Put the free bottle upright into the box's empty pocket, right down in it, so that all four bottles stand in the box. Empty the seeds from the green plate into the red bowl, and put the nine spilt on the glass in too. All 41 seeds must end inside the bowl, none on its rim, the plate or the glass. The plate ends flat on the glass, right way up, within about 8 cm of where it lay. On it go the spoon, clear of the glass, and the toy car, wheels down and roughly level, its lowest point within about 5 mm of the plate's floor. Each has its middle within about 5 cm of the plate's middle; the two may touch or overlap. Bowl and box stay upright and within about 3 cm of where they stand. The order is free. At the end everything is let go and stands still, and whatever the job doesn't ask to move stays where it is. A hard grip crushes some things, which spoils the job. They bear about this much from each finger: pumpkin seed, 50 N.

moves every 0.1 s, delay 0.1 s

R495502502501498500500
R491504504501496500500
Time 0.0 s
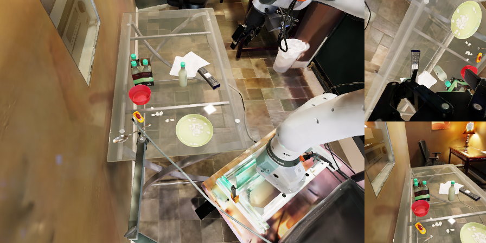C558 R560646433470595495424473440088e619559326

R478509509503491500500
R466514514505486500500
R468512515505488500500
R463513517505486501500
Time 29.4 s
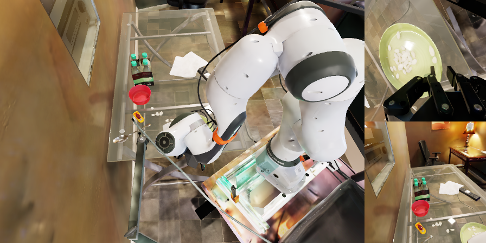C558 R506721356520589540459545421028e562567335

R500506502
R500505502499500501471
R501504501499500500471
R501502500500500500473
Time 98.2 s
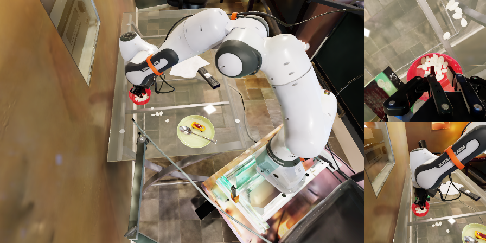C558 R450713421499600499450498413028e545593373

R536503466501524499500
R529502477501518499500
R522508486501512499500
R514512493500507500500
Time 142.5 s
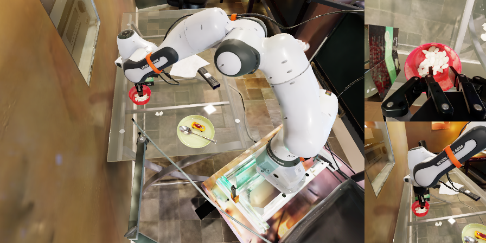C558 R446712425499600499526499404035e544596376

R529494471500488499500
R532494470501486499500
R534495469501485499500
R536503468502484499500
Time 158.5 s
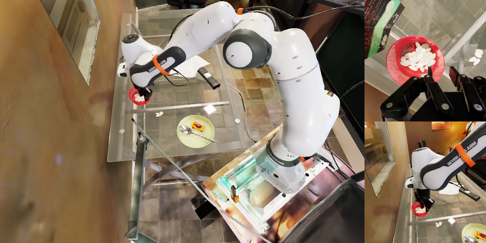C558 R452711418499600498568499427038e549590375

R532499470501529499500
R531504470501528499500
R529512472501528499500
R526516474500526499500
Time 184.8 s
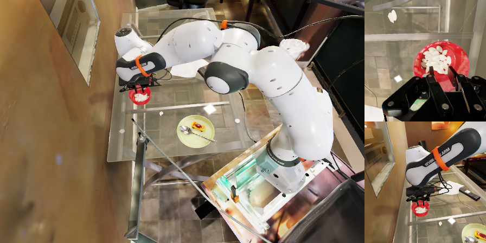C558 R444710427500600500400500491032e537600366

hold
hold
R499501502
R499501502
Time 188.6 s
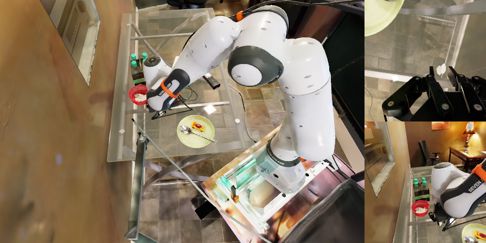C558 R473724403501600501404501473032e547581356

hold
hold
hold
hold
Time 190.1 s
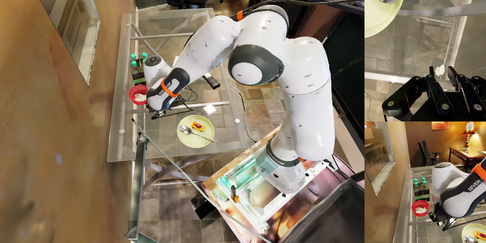C558 R473725403500600500404500474032e547582357

R499510502
R499508502
R499507503
R499507502
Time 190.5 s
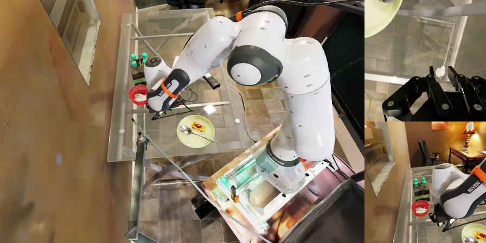C558 R473726403500600500404500474032e547582357

R498505502
R498504502
R498504502
R498504502
R498504502
R499504502
R499504501
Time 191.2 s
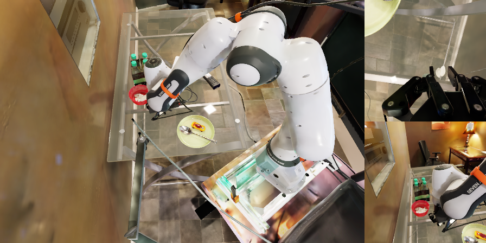C558 R473726403500600500404500474032e547582357

R500504501
R500504501
R501504500
R501504500
R501504500500500500476
R501504500500500500476
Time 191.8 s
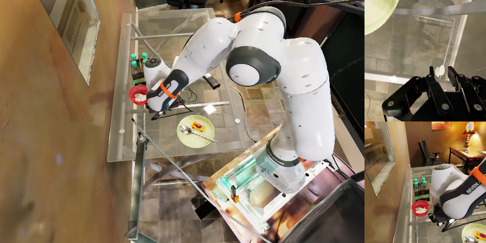C558 R472726403499600500404499474030e546583357

R502502500500500500478
R502501498500499500488
R503498496
R503497496
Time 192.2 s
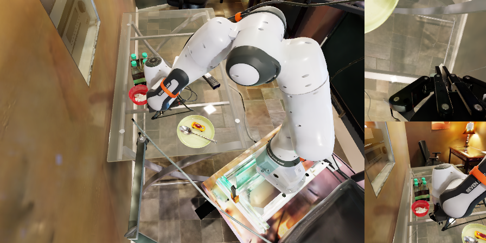C558 R472726404499600500404499474009e547583358

R503497496
R503498496
R503497496
R503498496
R503498496
R503498496
R503495496
R503492496
R503484496
R503476496
R503464496
R504452496
R506456496
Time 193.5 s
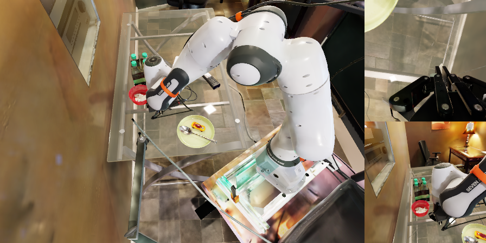C558 R471723404498600500404498473009e548581357

R509464497
R512474497
R513482497501500497500
R513485498501500497500
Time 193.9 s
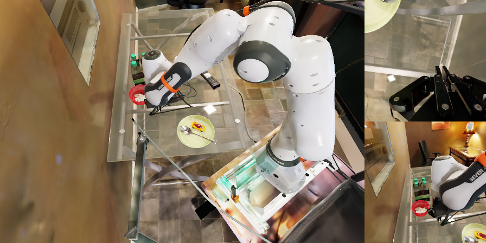C558 R470718404497600500404497473009e550578356

R512485498501500497500
R509485498
R506487498
R503492499
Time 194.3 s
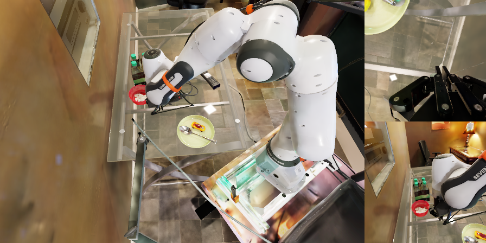C558 R473714403499600500404500472009e552577355

R502497499
hold
R499504501
R498504501
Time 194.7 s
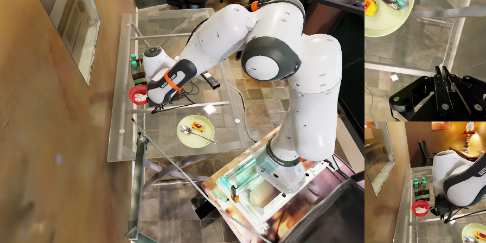C558 R474713403500600500404500473009e554575355

R497503502
R497503502
R497503502
R497503502
R497503502
R496502502
R496501502
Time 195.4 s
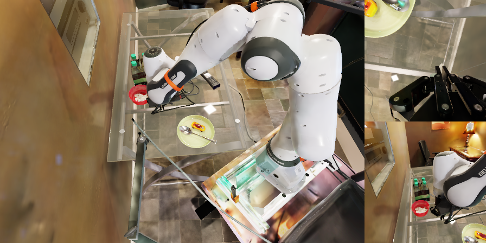C558 R474714403500600500404500473009e553575355

R496500502
R496500502
R497500501
R498500501
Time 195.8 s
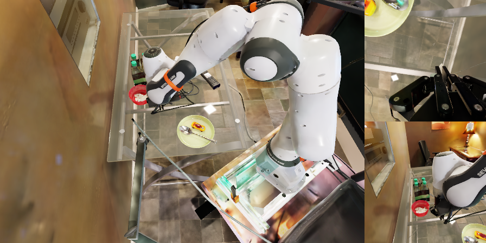C558 R474714403500600500404500473009e553576355

hold
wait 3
R496498503
R492496507
R481492516
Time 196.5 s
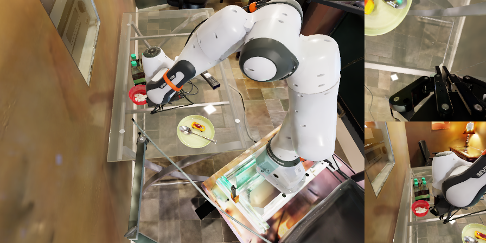C558 R473713403499600501404500473009e552576355

R474489524
R476490524
R473493527
R470496529498500498500
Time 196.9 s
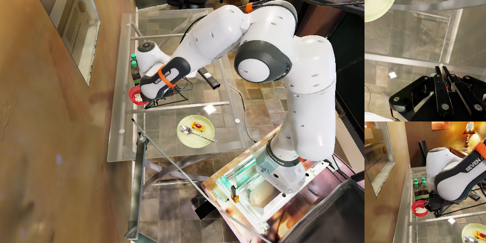C558 R465710409498600502404498474009e550579357

R466497531498499498500
R464501533498499498500
R462505533497499498500
R465507529497499498500
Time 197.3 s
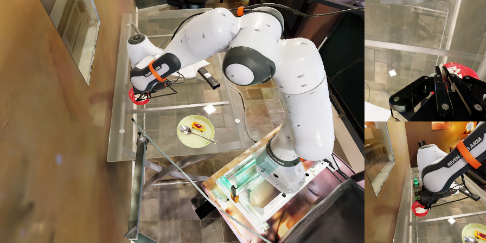C558 R456708418498600503403499475009e545585360

R470516524497498498500
R474522518496498499500
R482519510496498499500
R487519505496498500500
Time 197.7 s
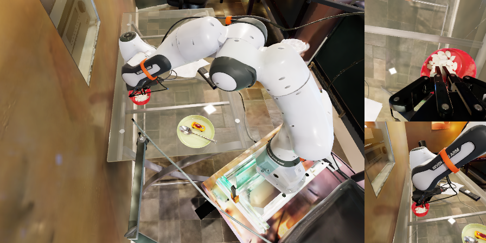C558 R448712426500600504403501475009e539595364

R491517501495498500500
R494510499495499500500
R496505497495499500500
R498501497495499501516
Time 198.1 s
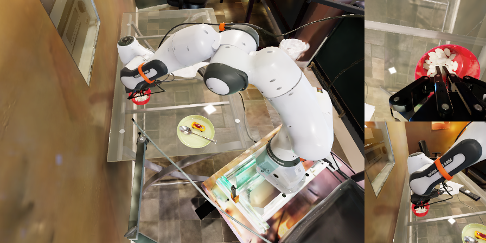C558 R446718428500600505403502474009e536601366

R499498495495499501516
R500498495495499501514
R500498495495499500505
R500498496496499500500
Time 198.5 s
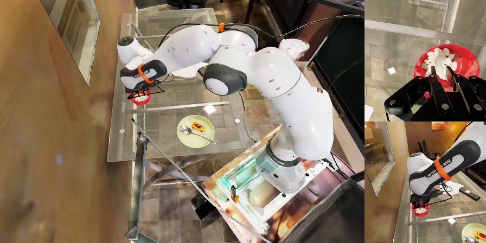C558 R445718427500600503403501474024e536602366

R500498497497499500500
hold
hold
hold
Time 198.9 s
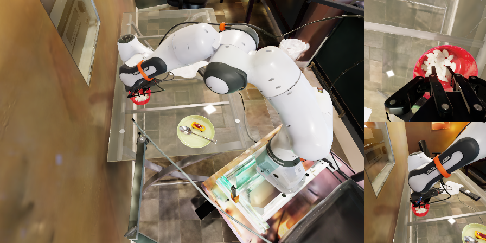C558 R445717427500600500404500473024e536602367

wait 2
R501495501
R501490501
R501480501
R501472501
R503475500
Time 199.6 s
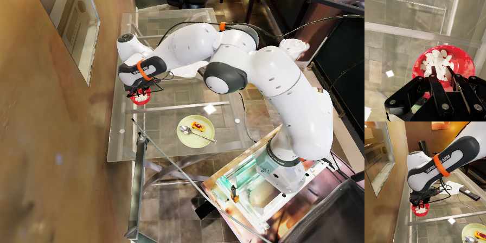C558 R444715427499600500404499473024e537601367

R505481501
R506489501
R507494501
R507496501
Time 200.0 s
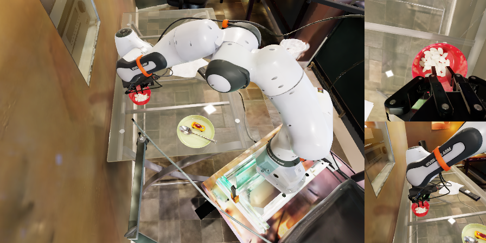C558 R444711427499600500404499473024e537600367

R507496501
R506496501
R506497500
R505497499
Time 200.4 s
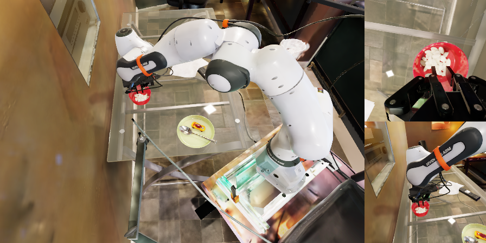C558 R444710427499600500404499473024e538599367

R504498498
R503499498
hold
hold
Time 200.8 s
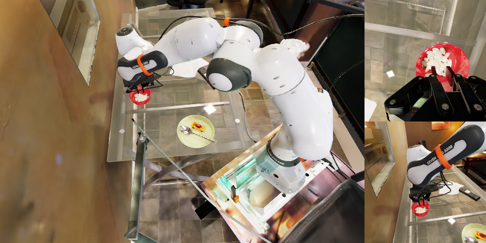C558 R446709426500600499404500473024e538598366

hold
R499501502
R498501502
R498501502
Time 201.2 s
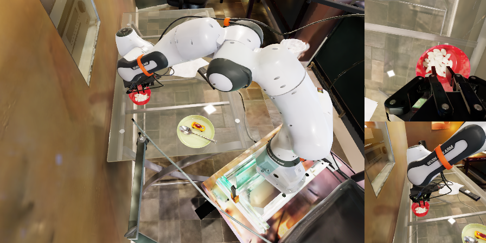C558 R446709427500600500404500473024e538597366

R498501502
R498501502
R498501501
R499496500
R501491499
R506477495500499501540
R511465491500497500540
R519456484500491500540
R526452479499486499540
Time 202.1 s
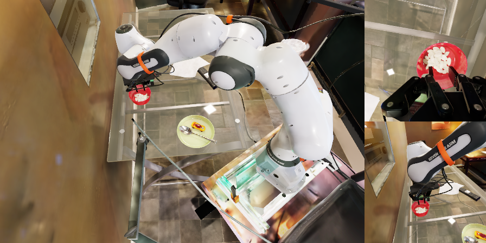C558 R446703426499600502404499471044e541593365

R533453474498480499540
R537455472498477498534
R539458471498475498525
R538459470498474498516
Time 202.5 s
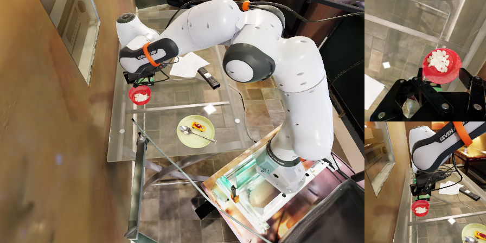C558 R453689422499600503412500453080e549582361

R535462471497475499507
R532465473497476499500
R526473478498481499500
R520480483498486499500
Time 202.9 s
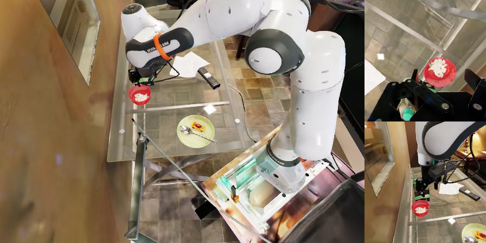C558 R460680416499600502423500436087e557573357

R514489488498491499500
R509495492498494499500
R505498495498496499500
R503498496499497499500
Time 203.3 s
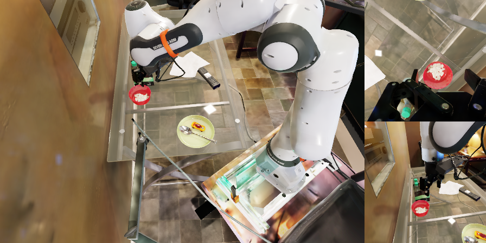C558 R464677413499600501428500430087e562570356

R502497497499497499500
R501497497
R501496498
R501497500
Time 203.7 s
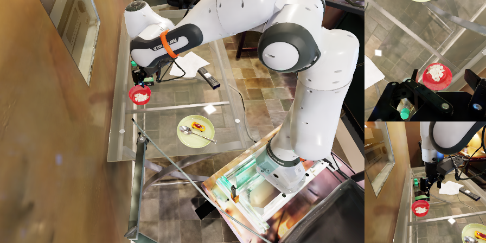C558 R464677412500600501430500429087e562570356

R501498501
R500499502
hold
hold
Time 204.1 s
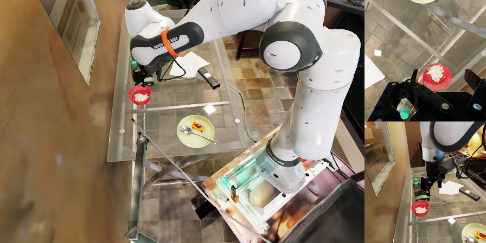C558 R465676412500600500430500428087e563570356

hold
hold
hold
hold
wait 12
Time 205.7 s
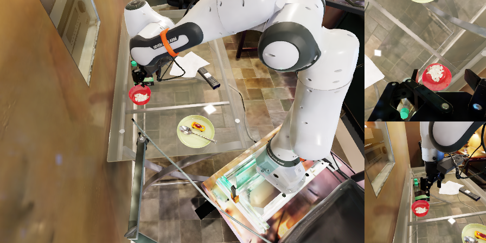C558 R465676412500600500430500428087e562570356

done
